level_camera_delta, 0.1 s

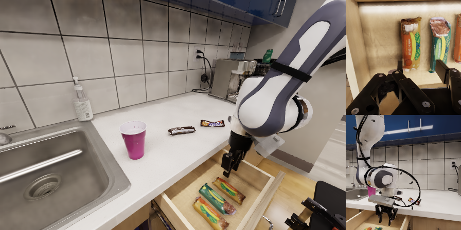R 225 407 383, -8 99 -8, -77 -11 -62, 56. Camera 541, 1 42 91, 100 -2 0

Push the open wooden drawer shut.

R538449490490498517459
